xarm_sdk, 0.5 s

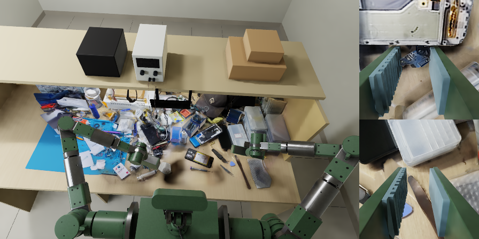R 437 -352 100, 46 -7 -88, -18 -98 -1, 21. L 348 184 12, 3 -1 -100, -30 -95 0, 26. Camera -108 11 1195, 56 0 -83, 4 -100 3
right.set_servo_cartesian([436.9, -351.7, 100.4, -179.5, -27.8, -10.3])
right.set_gripper_position(207)
left.set_servo_cartesian([347.8, 183.9, 12.3, -180.0, -1.6, -17.5])
left.set_gripper_position(258)

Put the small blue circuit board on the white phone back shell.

right.set_servo_cartesian([436.8, -351.6, 100.4, -179.5, -27.8, -10.3])
right.set_gripper_position(197)
left.set_servo_cartesian([344.6, 182.5, 40.9, -179.9, -1.6, -17.6])
left.set_gripper_position(178)
